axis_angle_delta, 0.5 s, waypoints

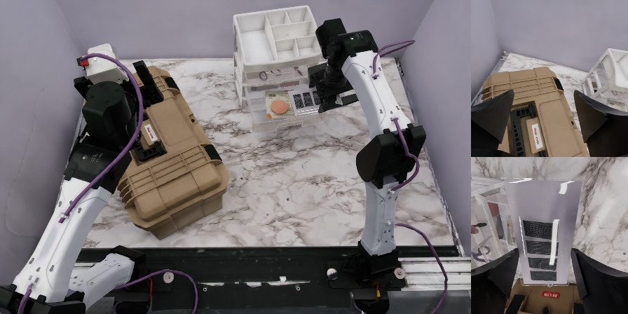R 449 -205 192, 28 -17 -95, -94 -26 -23, 74. L 343 264 384, 98 15 -8, 17 -97 19, 87. Camera -165 41 952, 49 -1 -87, -2 -100 0

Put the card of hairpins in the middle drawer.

right position: 1.4 7.3 -0.3; rotation: 0.16 -0.64 -0.75 7.3; gripper: 3.3
left position: 0.0 0.0 0.0; rotation: 0.42 -0.34 0.84 0.1
